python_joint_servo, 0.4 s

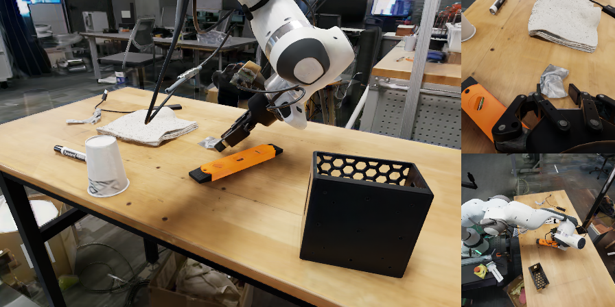R joints -18 52 4 -74 34 97 45, 655 -23 12, -19 68 -71, 96 28 0, 56. Camera 66 -368 327, 78 43 -45, 49 -87 3
arm.servo_j([-0.321, 0.903, 0.070, -1.284, 0.595, 1.695, 0.780])
arm.gripper.move(0.056)

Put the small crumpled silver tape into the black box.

arm.servo_j([-0.322, 0.906, 0.070, -1.278, 0.597, 1.688, 0.775])
arm.gripper.move(0.016)
